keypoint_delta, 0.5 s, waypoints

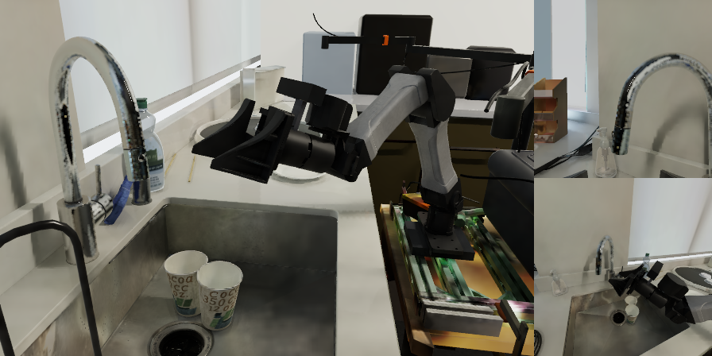R -79 182 549, -83 -35 -44, -47 1 88, 74. Camera 403, 0 36 93, 100 -1 0

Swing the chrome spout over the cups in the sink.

R495519485498504501500502502
